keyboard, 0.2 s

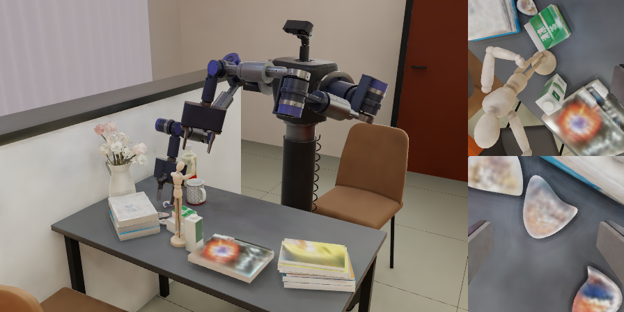R -294 818 1698, -17 95 -24, -81 0 59, 68. L -142 545 1584, -23 97 -5, 94 24 25, 90. Camera 891, 0 34 94, 100 0 0

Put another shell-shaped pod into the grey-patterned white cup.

R> a10 f28 s8 x1
